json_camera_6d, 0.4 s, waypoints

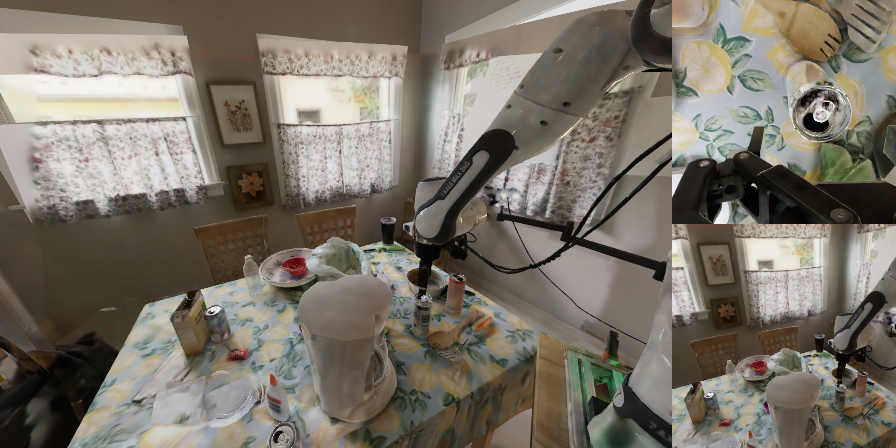R 283 200 726, 6 93 36, -44 35 -83, 88. Camera 663, -7 -93 -36
{"arm": {"position": [0.283, 0.200, 0.726], "rotation": [0.896, 0.107, -0.432, -0.440, 0.352, -0.826], "gripper": 0.088}}

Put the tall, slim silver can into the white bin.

{"arm": {"position": [0.285, 0.270, 0.752], "rotation": [0.896, 0.102, -0.433, -0.439, 0.353, -0.826], "gripper": 0.088}}
